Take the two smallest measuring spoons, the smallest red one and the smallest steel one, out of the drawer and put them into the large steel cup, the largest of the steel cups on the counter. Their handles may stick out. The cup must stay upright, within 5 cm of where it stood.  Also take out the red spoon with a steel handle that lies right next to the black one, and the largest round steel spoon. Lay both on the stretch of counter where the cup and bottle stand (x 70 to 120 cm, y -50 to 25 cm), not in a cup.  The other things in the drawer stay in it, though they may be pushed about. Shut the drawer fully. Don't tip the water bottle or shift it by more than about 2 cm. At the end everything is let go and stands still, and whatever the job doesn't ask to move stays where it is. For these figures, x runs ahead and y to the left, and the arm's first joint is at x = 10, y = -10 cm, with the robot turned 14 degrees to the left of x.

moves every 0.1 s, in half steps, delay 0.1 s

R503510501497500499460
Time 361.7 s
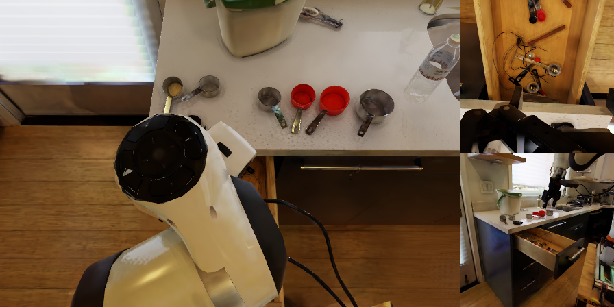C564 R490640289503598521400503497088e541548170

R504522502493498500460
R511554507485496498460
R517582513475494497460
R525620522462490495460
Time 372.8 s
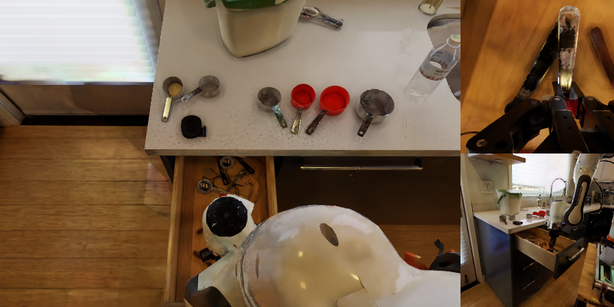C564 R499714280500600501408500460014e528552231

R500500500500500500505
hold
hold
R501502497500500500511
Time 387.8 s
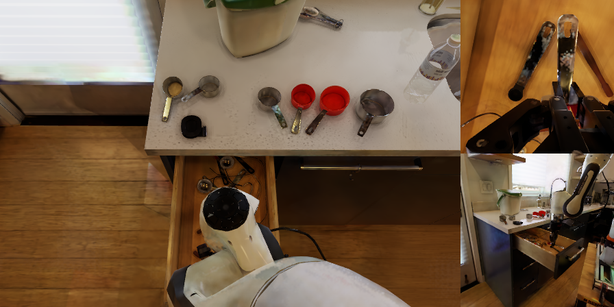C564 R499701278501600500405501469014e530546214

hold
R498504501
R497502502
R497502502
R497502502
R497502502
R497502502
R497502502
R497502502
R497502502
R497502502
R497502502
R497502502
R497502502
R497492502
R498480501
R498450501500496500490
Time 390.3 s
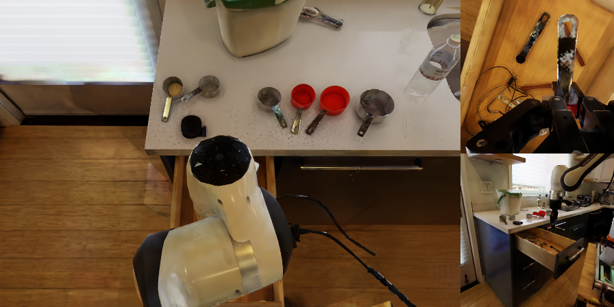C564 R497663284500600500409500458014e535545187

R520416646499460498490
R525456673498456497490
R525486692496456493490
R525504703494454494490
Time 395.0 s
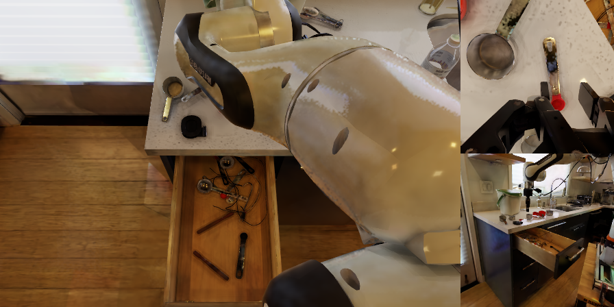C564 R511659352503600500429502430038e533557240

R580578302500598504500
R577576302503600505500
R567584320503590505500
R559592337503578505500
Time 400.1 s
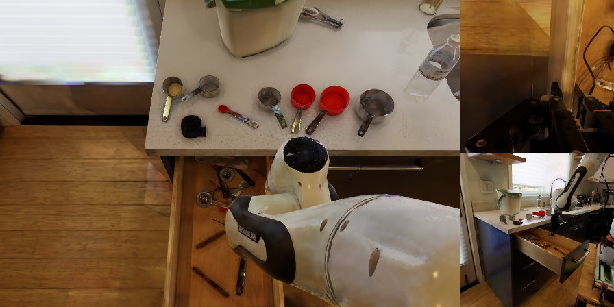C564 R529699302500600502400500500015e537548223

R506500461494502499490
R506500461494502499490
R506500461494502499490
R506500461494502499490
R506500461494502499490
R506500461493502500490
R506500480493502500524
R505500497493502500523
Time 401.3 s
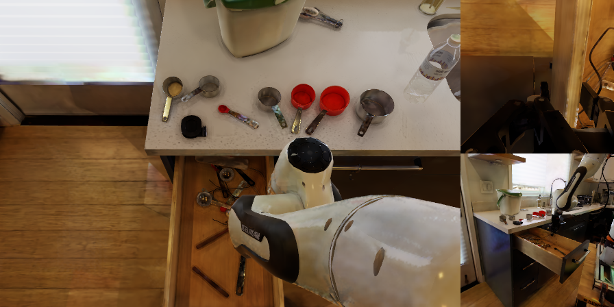C564 R530698301500600501400500500038e537548221

R459408506499482498495
R433410509503466501500
R416450509504450502500
R414486509504444502500
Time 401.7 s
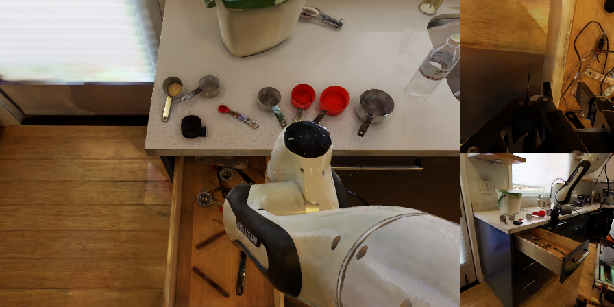C564 R525687304500600503401500487033e537546215

R421516509501440502500
R428532516504440502500
R429542523504438502500
R429548525505438504500
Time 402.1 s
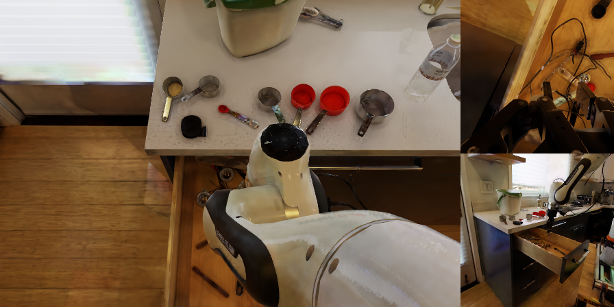C564 R516690304498600505410500457033e535547217

R426550529505438504500
R425548530505438504500
R423548531505438504500
R420548531505438504500
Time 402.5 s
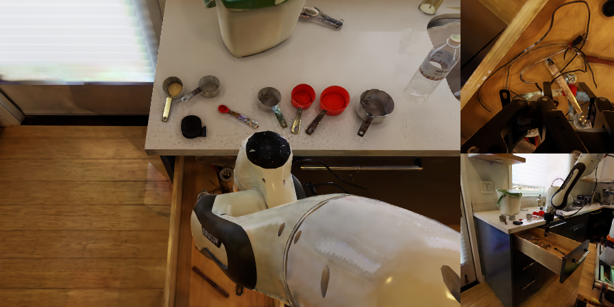C564 R508697306494600507428501430033e533549225

R420548531505440504500
R423548531505442504500
R431544529505448504500
R440540528505456504500
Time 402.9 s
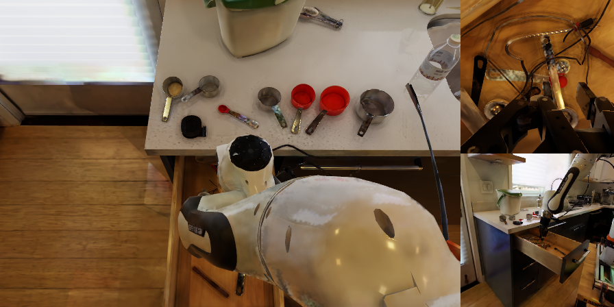C564 R499703308491599508452502412033e531553233

R452530525504468502500
R459522521502476503500
R468512517501486502500
R476506515501492502500
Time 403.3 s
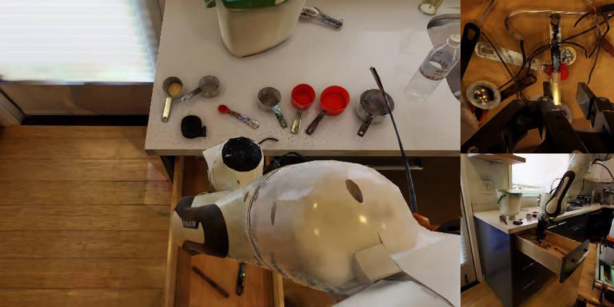C564 R495707310489599507465503406033e530555238

R480502513
R481500512
R480500510
R480500510
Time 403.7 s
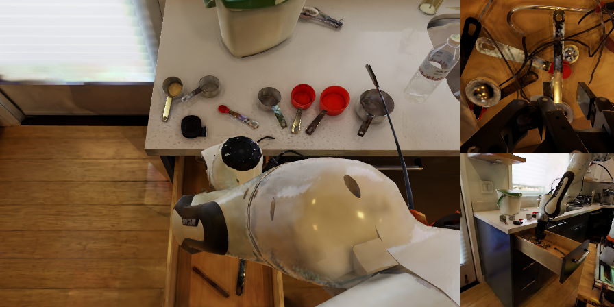C564 R494707311488599508466503406033e530556239

R484502508
R489502505
R495502503
hold
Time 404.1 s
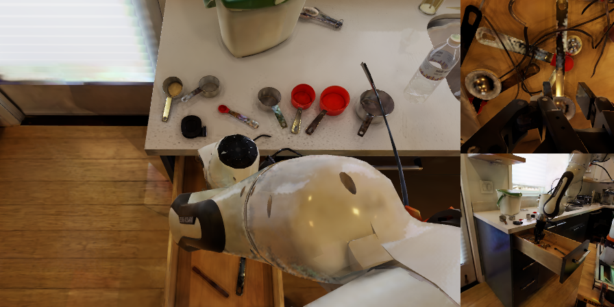C564 R492707312488599508467503406033e530556239

hold
hold
hold
hold
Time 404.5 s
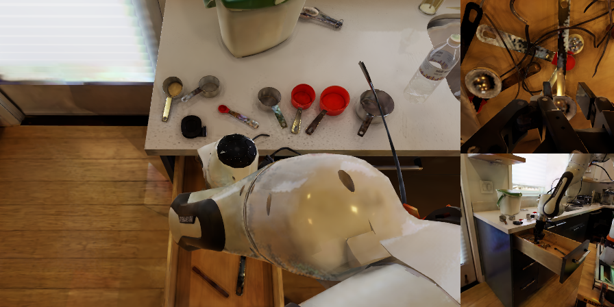C564 R492707312488599508467503406033e530557240

hold
hold
hold
hold
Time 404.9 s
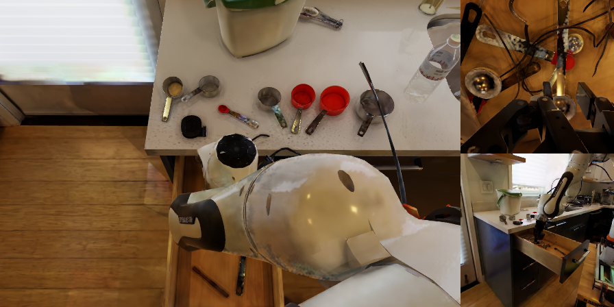C564 R492707312488599508466503406033e530557240

R503500498
R503500498
R503500498
R503500498
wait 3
R501506497
R500514500
R498518501
R498524501
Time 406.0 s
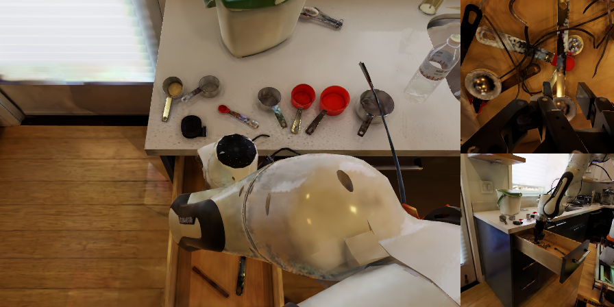C564 R492708312488599507467503406033e529557240

R496524505
R495522508
R493520511
R492518514
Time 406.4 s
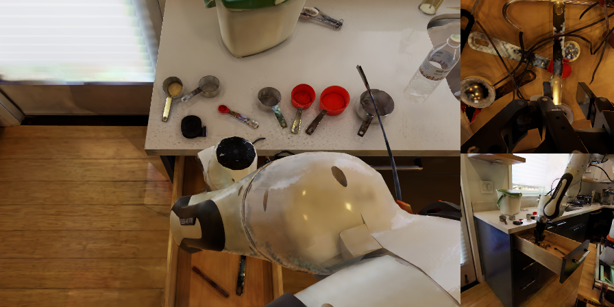C564 R493710310489599506467502406033e529558241

R491518515
R491518515
R492514514
R493512516
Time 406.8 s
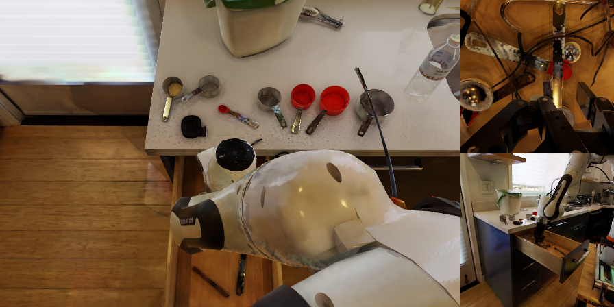C564 R492712310489599506467502406033e529558242

R493508516
R493508516
R493506516
R494508513
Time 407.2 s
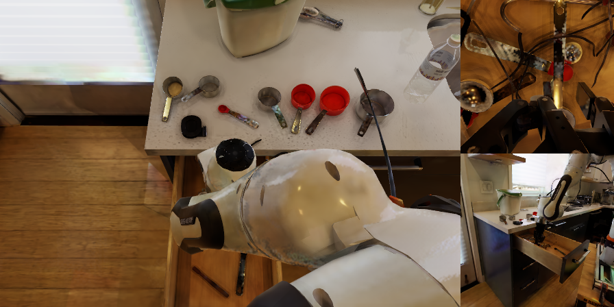C564 R492712311489599506467502406033e529559243

R495508510504500502467
R495506508503500501467
R498504504502498499469
R499500503500500500479
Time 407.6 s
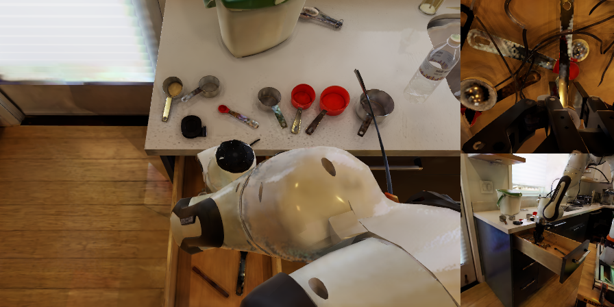C564 R492713312488599508467503406011e528560244

R500498500500500500488
R502498499500500500490
R502498499500500500490
R502498499500500500490
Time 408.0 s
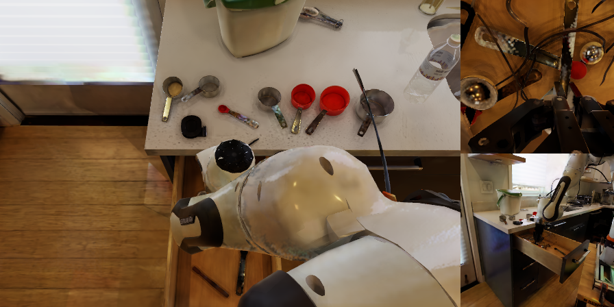C564 R491713313488599508467504406010e529559244

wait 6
R502490499
R503482498
R505462497
R507442493
R509430488
R509426480
R509438476
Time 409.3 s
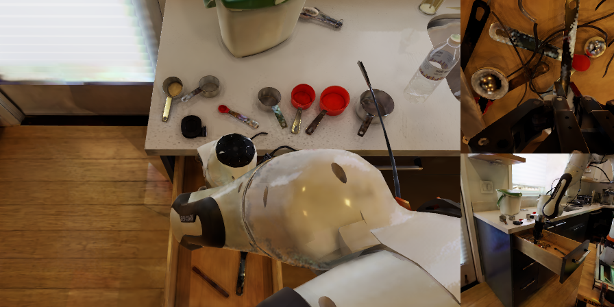C564 R492706315488599509467505406010e529557240

R506454472
R505472471
R504484472
R503490475
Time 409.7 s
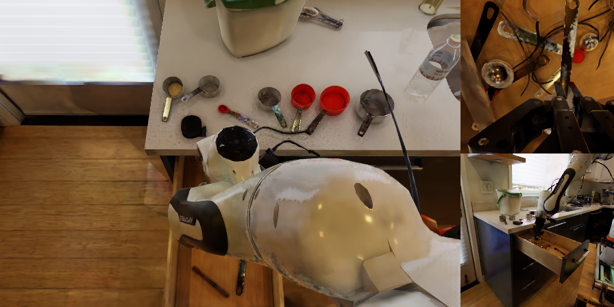C564 R493701314489599510466506406010e530554236

R502492477
R502490480
R501490483
R501492490
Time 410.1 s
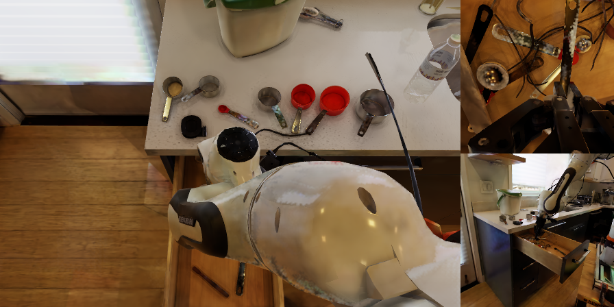C564 R493701312488599508466504406010e531554235

R501494494
hold
hold
hold
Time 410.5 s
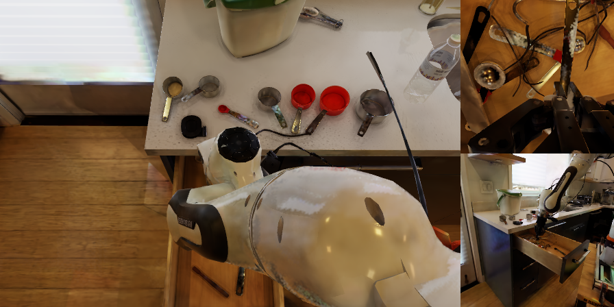C564 R493700311488599508467504406010e531553233

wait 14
R498492501
R500480500
R501448497
R501416494
R505372492502500499490
R509340488
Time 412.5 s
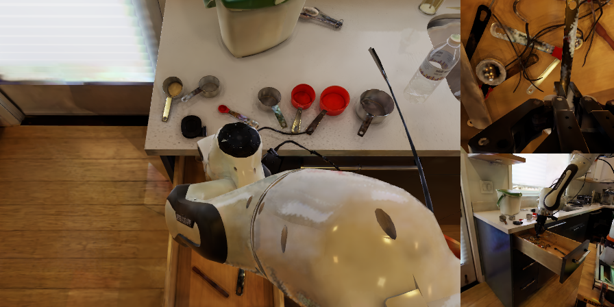C564 R493694311488599507467502406010e531550227

R512322493505502497490
R518314498508502497490
R524328532510504496490
R533344564510504496490
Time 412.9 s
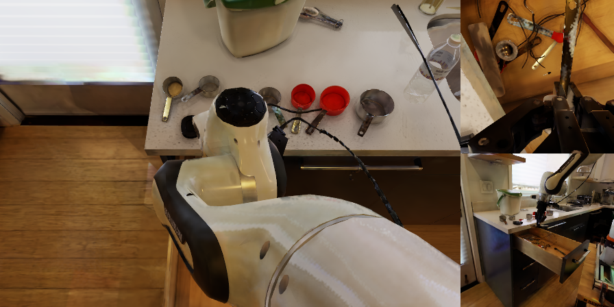C564 R494668313489599510467506406010e533546212

R541386608508506495490
R550422645507506493490
R553460672507506493490
R550486690506508491490
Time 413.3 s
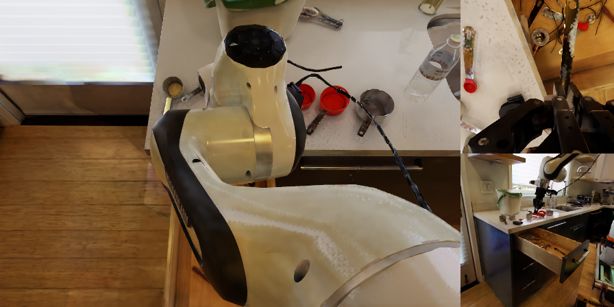C564 R499651329490598517464512407010e534546212

R544502701506508491490
R542506705506508491490
R540502708507510493490
R540498708507510493490
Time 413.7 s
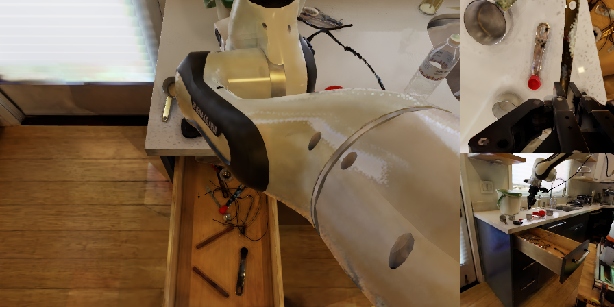C564 R506650356492597522463517409010e535552231

R539504704507510493490
R539512699508510490490
R532546666506508491490
R524578633505508492490
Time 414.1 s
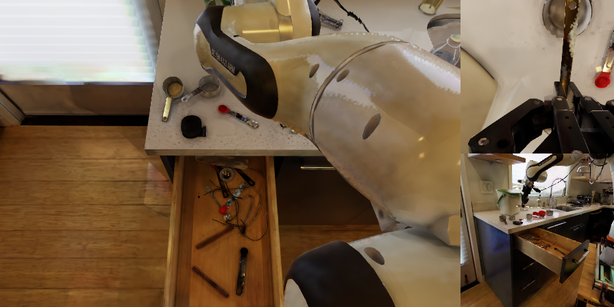C564 R512652382494596526460522411010e537563249

R513598589503506493490
R504602556503506493490
R500582538505504492490
R499562529507504493490
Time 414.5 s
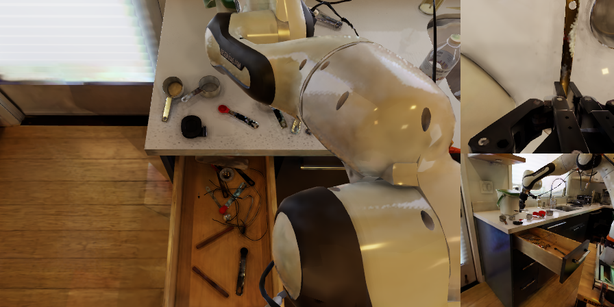C564 R513668390495597524459520411010e537573260

R500538523507504493490
R502524522507504493490
R504510518507504493490
R504500518507504493490
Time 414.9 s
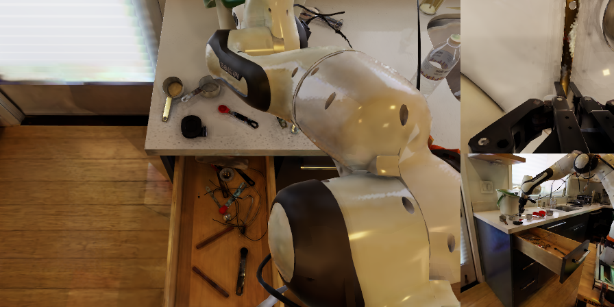C564 R513675391494597524459520411010e537577263

R503496517507504493490
R503494517506504491490
R505496516506504491518
R504496514506504491518
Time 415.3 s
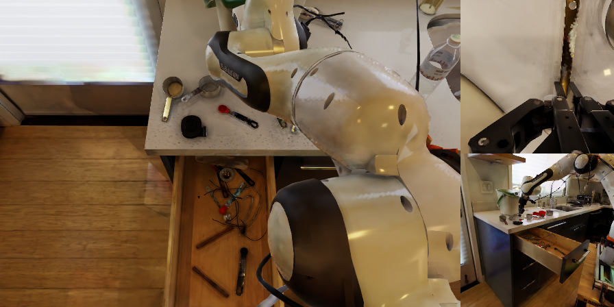C564 R513675391496597525459521411010e536577263

R501496513504502495518
R501498509503502498509
R501498506
R503502505
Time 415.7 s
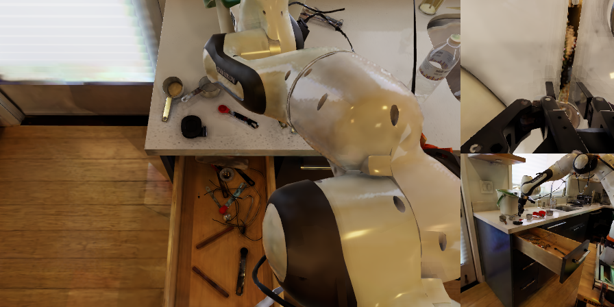C564 R513674393498596527458524412028e536577263

hold
hold
hold
hold
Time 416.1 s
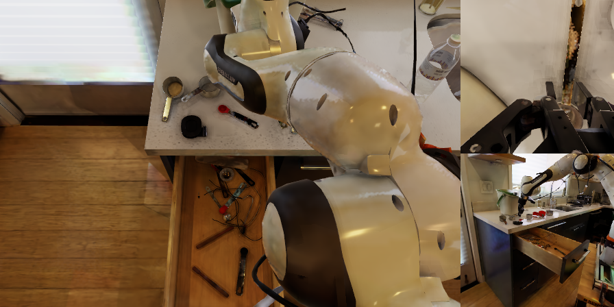C564 R513674393498596528458524412027e536577263

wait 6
R499488494
R499476491
R501442483
R502410473
R499378442496512500505
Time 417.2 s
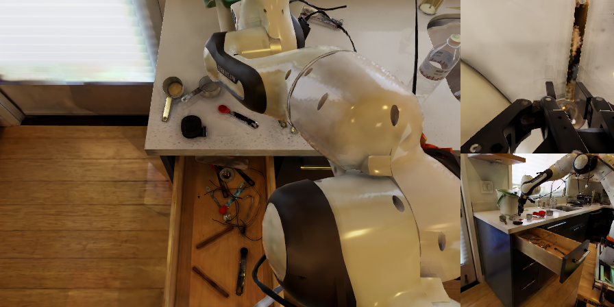C564 R513670394498596530458526413027e535575261

R496362411490526504505
R489400365486554508510
R484448331483574511506
R487496308480588513505
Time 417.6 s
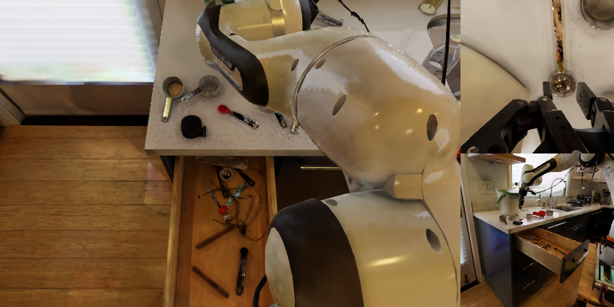C564 R511653386501596528440523424038e534566253

R492522300480594513500
R498528299480598513500
R502524301482600513500
R503524303482600513500
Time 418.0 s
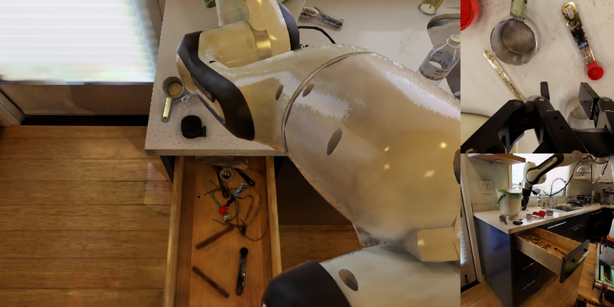C564 R507657363505598518409512460038e532557240

R502524306482600513500
R499544308483598515500
R498562311483596515500
R499594331485586514500
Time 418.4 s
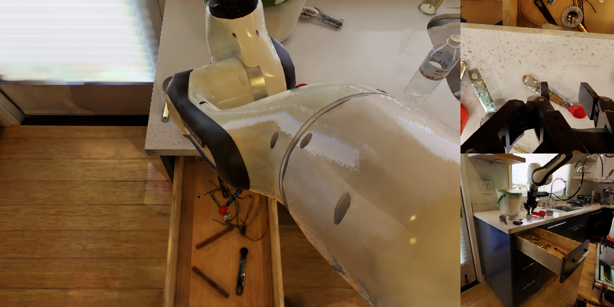C564 R506663341506599508400505508038e532551230

R500620352487578513500
R504642389490560511494
R505654417494546509494
R505654447495532508495
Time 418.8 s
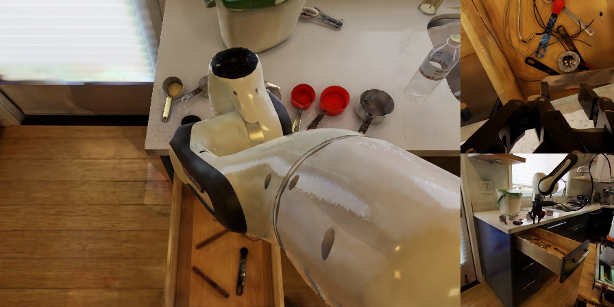C564 R505681325503600503408502539032e532551229

R504652465494524506500
R504632476494518506500
R504614483495514503500
R503580486497510502500
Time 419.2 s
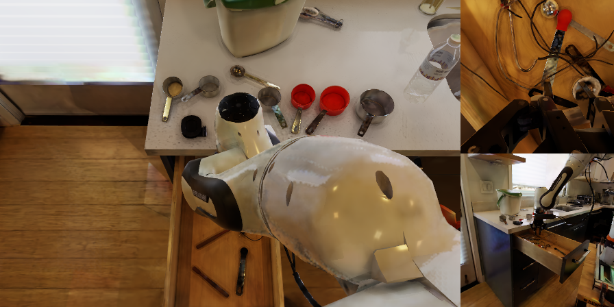C564 R505702322501600501412501547032e530556239

R503554489497508502500
R502528492497506502500
R503512493
R503504493
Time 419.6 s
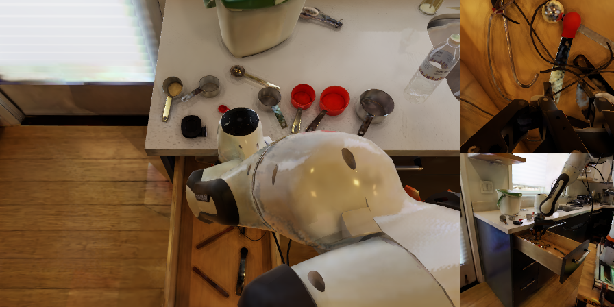C564 R505708322501600500413501549032e529560244

R502502492
R503502489
R503502489
R503502489
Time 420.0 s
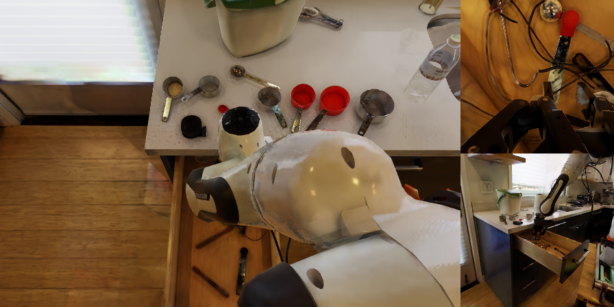C564 R505708322500600500414500550032e529560244

R503502489
R503502489
R502500492
R503498493
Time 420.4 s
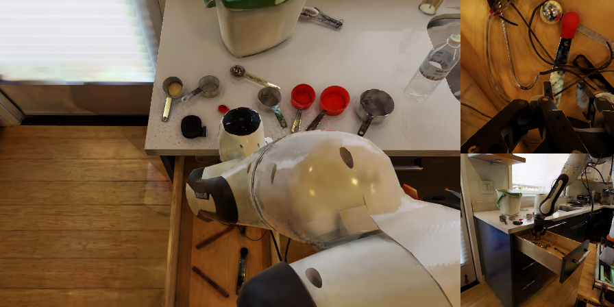C564 R505709321500600500414500551032e529560244

R502498496
R502496496
R501496497
R501496497
R502496499
R502496499
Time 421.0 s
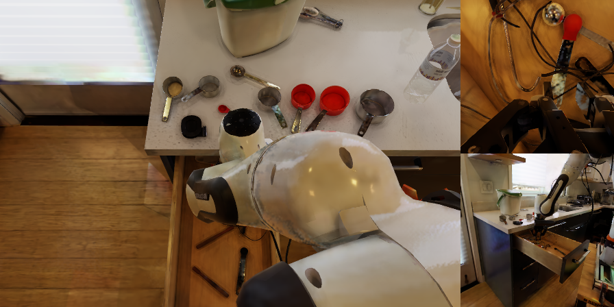C564 R505709321500600499414501550032e528560244

R502496499
R500496500
R500496500
R500496500
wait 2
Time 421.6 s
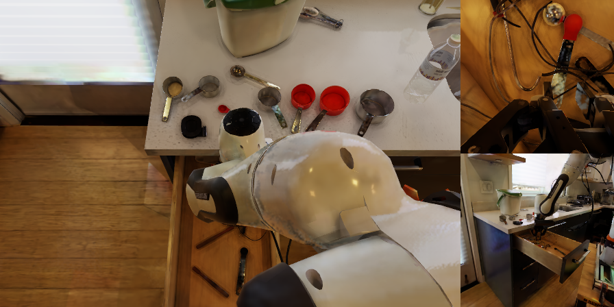C564 R506709321500600499414501550032e529560244

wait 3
R501510497500504500500
R501520494502508499500
R501526494502510499500
R499532498503512501500
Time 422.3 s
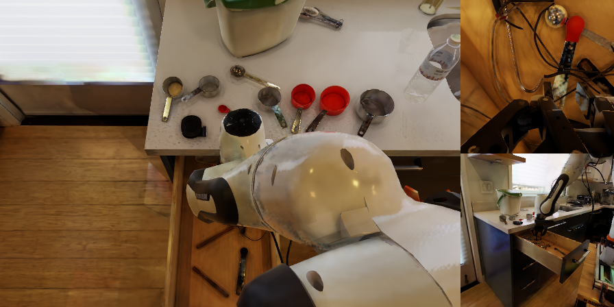C564 R506710319501600498414502551032e528560244

R496532505503510501500
R496532509506508501500
R496530512506506501500
R494530513506506501500
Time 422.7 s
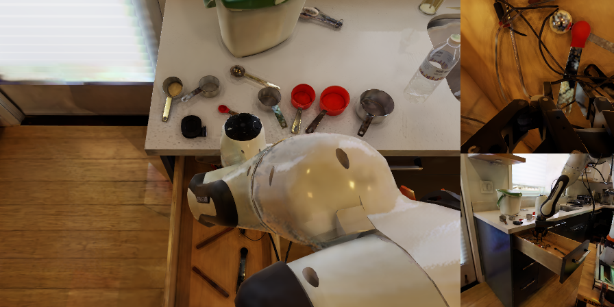C564 R507711318501600498415502553032e528560245

R493528511503506501500
R494528513503506501500
R492526514504504500500
R493522516506504501500
